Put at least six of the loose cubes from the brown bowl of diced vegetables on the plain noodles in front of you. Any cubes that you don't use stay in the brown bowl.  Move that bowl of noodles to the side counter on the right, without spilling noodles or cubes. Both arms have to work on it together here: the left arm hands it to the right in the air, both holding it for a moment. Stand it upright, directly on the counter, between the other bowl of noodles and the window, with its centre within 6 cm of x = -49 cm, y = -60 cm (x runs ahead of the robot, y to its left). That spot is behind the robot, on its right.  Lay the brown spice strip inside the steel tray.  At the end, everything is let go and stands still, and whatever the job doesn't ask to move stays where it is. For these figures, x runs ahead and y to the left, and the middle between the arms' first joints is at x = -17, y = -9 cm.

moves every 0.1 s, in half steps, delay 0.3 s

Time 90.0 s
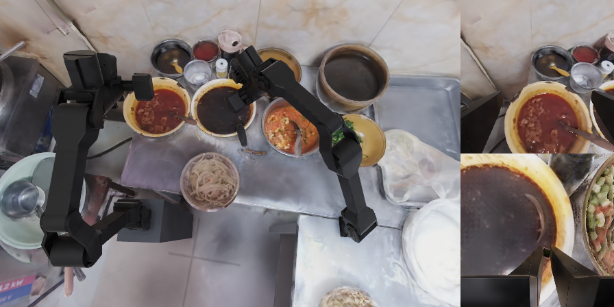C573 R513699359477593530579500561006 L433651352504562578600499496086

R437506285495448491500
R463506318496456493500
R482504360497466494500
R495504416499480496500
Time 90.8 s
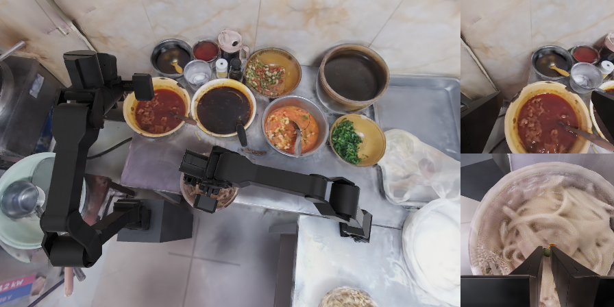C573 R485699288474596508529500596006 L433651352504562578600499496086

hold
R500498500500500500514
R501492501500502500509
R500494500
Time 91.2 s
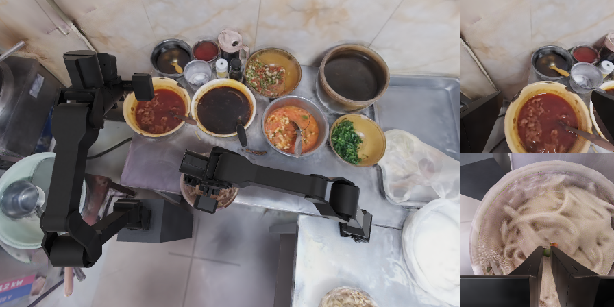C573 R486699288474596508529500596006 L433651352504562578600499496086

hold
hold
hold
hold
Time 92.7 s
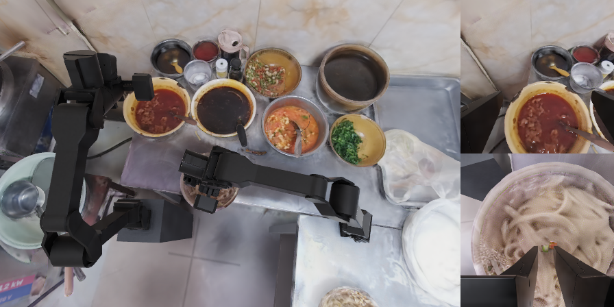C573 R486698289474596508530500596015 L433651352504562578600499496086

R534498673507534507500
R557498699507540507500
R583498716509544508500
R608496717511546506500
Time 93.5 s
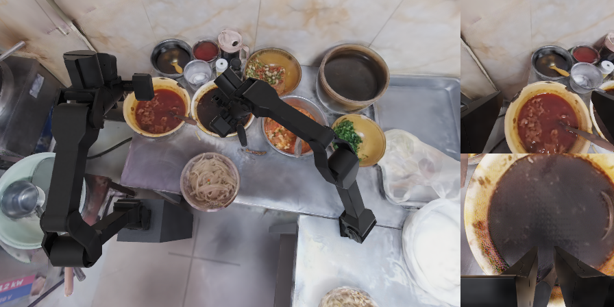C573 R506698351474592529569496573015 L433651352504562578600499496086

R641498610508532500500
R609500577507522499500
R567500545504514499500
R525500516
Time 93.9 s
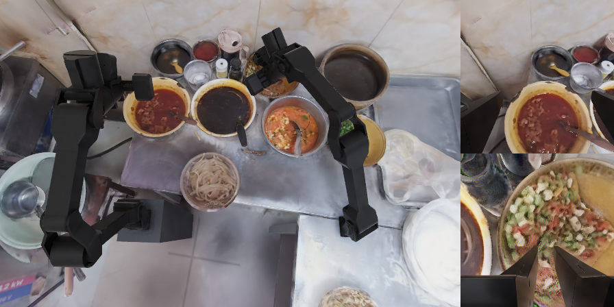C573 R537698384483589542587493550015 L433651352504562578600499496086

hold
hold
hold
hold
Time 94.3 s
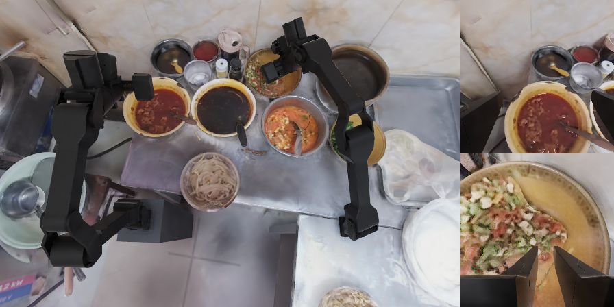C573 R549699392487588546590492542015 L433651352504562578600499496086

hold
R494534514
R487602536497500500500
R485626537
R493576519
R500518506
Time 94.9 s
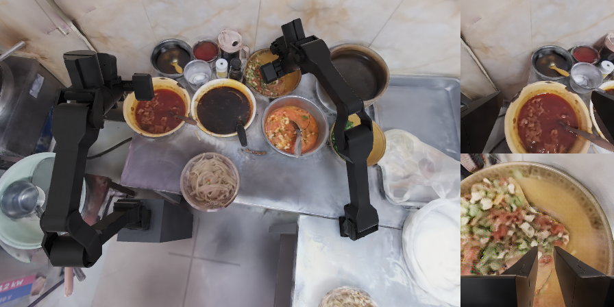C573 R548703394487588546590492542015 L433651352504562578600499496086

R499506501
hold
hold
hold
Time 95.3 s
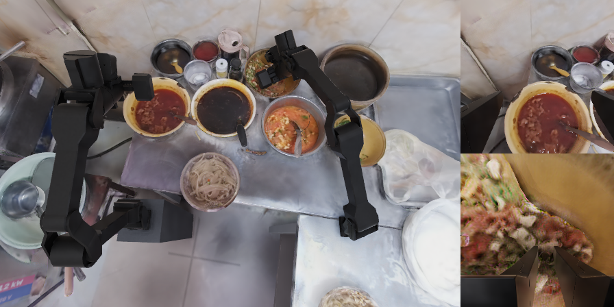C573 R547716398487588545590492542015 L433651352504562578600499496086

hold
R500500500500500500495
R500500500500500500495
R501502499500500500495
R503500500500500500495
R500500500500500500495
R500498500500500500495
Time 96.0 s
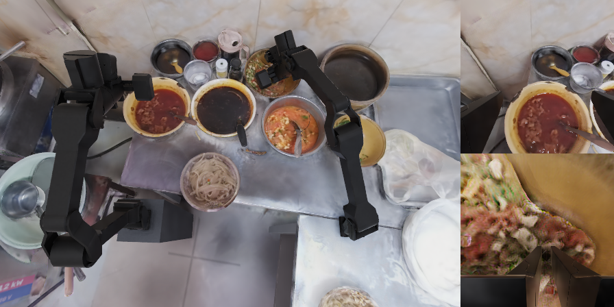C573 R546716398487588545590492543008 L433651352504562578600499496086

R501500499500500500495
R505464490501500499495
R514396471503500500509
R515374463
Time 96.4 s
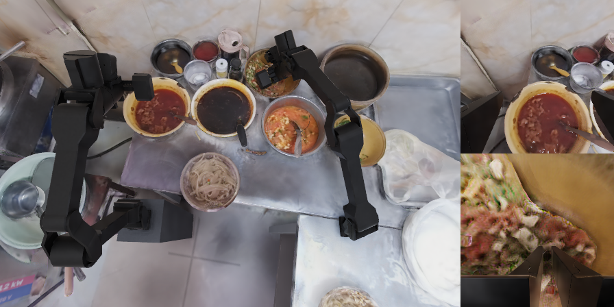C573 R546716397486588545590492543006 L433651352504562578600499496086

R508420479
R499480493
R499504499
hold
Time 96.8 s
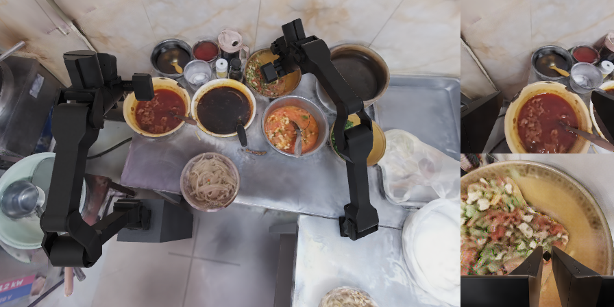C573 R549699393487588547590491542007 L433651352504562578600499496086

R496496501
R496500501
hold
hold
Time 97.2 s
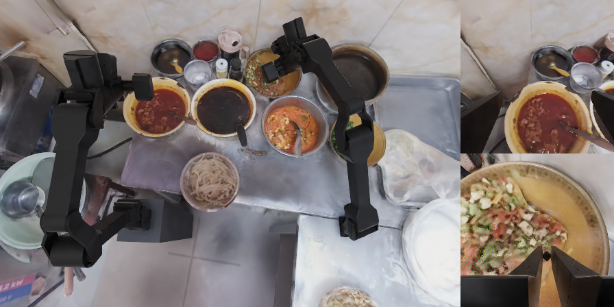C573 R549699393487588546590491542007 L433651352504562578600499496086

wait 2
R484498491500496500500
R444502464497490500500
R390504424494478500500
R348504381490466498500
R326504342487458498500
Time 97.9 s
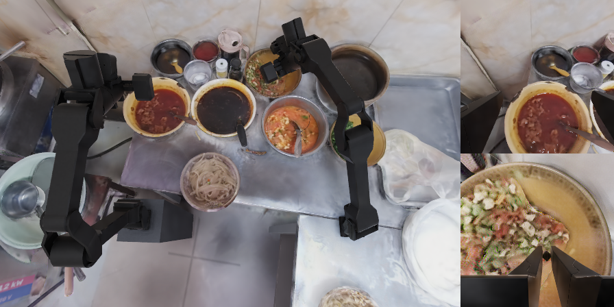C573 R547699392486588545590491544007 L433651352504562578600499496086

R324504309486454496500
R337506281485452495500
R360504266486450494500
R393504266488452492500
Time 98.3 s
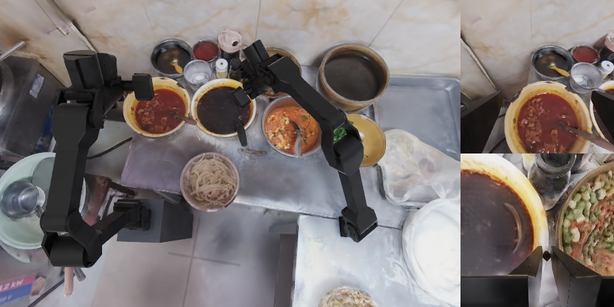C573 R516699366477591535576494565007 L433651352504562578600499496086

R426506282489456491500
R454504313491464492500
R475502358495472494500
R489500413497484497500
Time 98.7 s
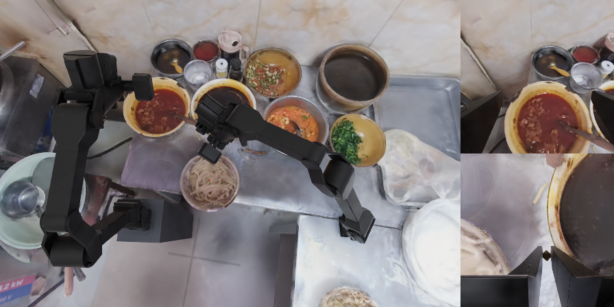C573 R490699320473595518549498587007 L433651352504562578600499496086

R498502467499494499500
R502502496
hold
hold
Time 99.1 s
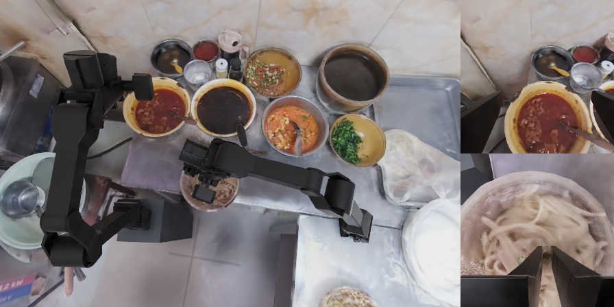C573 R485700295474596509534500594007 L433651352504562578600499496086

hold
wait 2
R500496500500500500514
R499490499500500500508
R499492501
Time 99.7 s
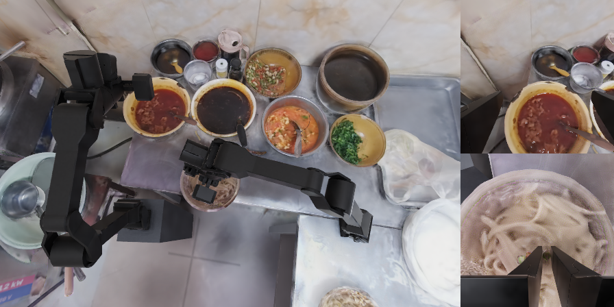C573 R485700295474596509534500594007 L433651352504562578600499496086

hold
hold
hold
hold
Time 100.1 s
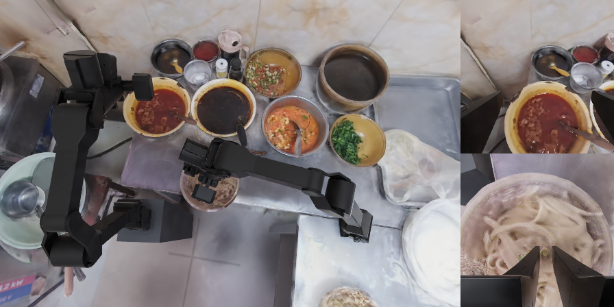C573 R485698295474596510534500594014 L433651352504562578600499496086

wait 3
R502500514500504500500
R503500554503512503500
R509498610502526509500
R525498663505540512500
R545498704508550515500
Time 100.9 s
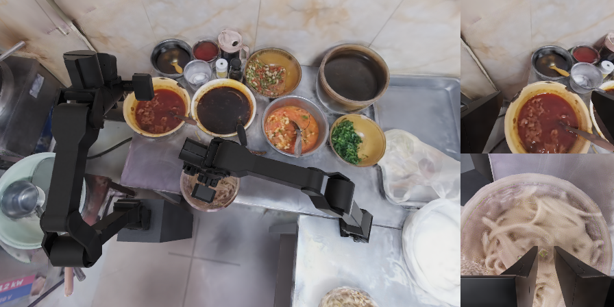C573 R485699297474596510536500593015 L433651352504562578600499496086

R571496726509556516500
R603496738512560516500
R633494733512560516500
R652496715513558515500
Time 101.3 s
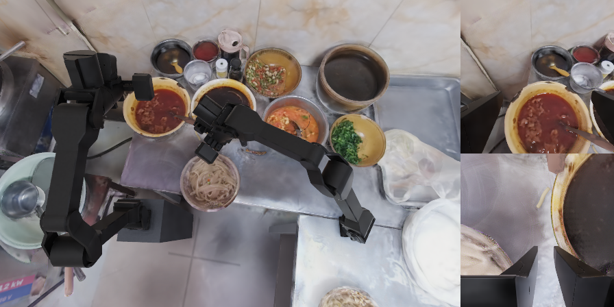C573 R492699331471593522561501579015 L433651352504562578600499496086

R658494686513554512500
R652496649514546509500
R622496606509534508500
R577498562505520503500
